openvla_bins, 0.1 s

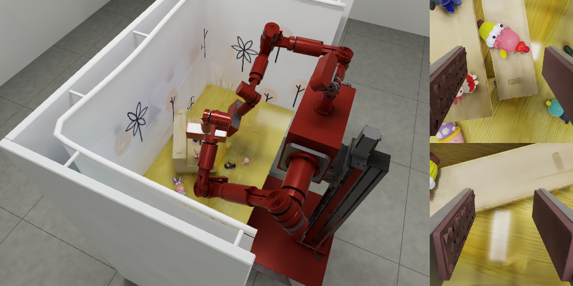R 17 -61 1500, -51 40 76, 23 -79 57, 38. L -36 1 1386, -2 32 95, 99 13 -2, 51. Camera 1302, 0 -59 -80

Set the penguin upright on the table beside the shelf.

132 119 145 132 136 151 96 131 128 136 138 111 110 139
